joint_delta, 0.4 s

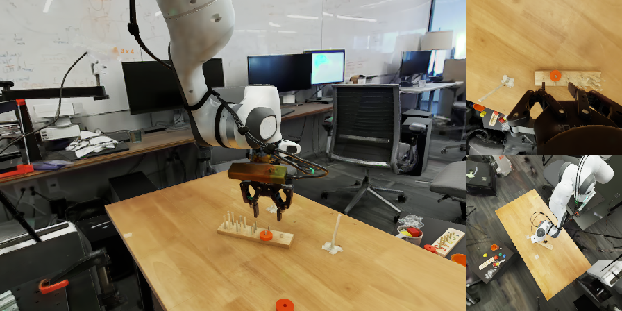R joints 10 53 6 -98 -13 153 -8, 633 185 77, 4 0 -100, -54 84 -2, 57. Camera 203 -350 467, 50 81 -30, 84 -54 -5

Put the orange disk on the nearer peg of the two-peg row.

R493428508427506479497526
